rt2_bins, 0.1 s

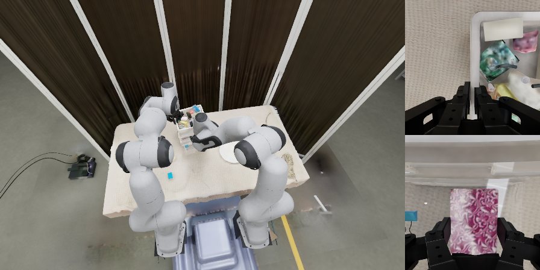R 528 30 120, 18 6 -98, 25 -97 -1, 52. L 624 182 227, 0 1 -100, 25 -97 -1, 5. Camera -195 40 1248, 56 -3 -83, -8 -100 -2

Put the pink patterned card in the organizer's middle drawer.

0 128 128 126 129 127 128 135 128 128 128 128 128 128 255
